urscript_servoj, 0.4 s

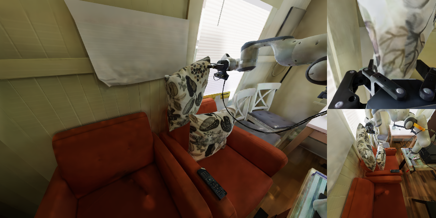R joints -16 42 -7 -64 92 92 -102, 805 -10 437, 38 92 -5, -92 38 6, 88. Camera 256 663 548, 73 -45 -52, -50 -86 3
servoj([-0.2765, 0.7301, -0.1173, -1.1247, 1.6089, 1.5996, -1.7887])
rq_move(1)

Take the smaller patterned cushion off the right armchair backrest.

servoj([-0.2597, 0.6882, -0.1164, -1.2014, 1.6149, 1.6836, -1.7999])
